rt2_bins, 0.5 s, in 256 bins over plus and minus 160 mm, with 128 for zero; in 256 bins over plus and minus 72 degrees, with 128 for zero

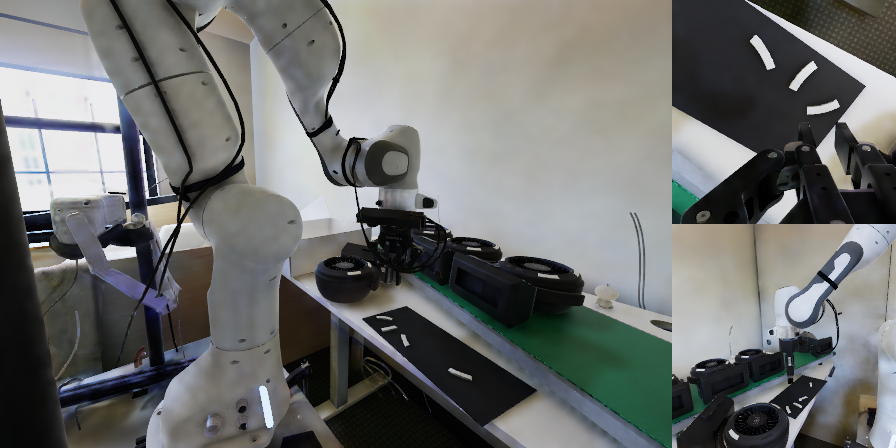R 350 31 126, -1 0 -100, -52 85 0, 22. Camera -75 -438 381, 48 85 -20, 87 -49 1

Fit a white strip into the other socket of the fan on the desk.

0 122 90 75 128 128 162 192
